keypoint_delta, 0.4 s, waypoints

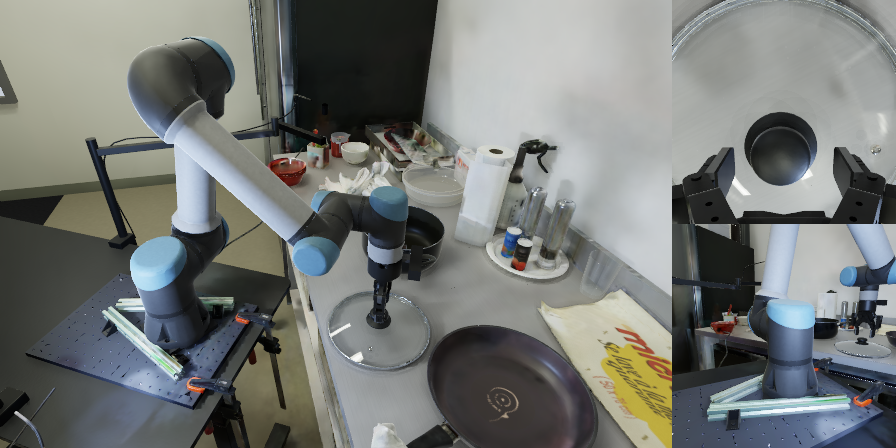R 107 668 682, 1 100 0, -23 0 -97, 65. Camera 746, 0 54 84, 100 0 0

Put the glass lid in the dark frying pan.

R499523503499500495501500504
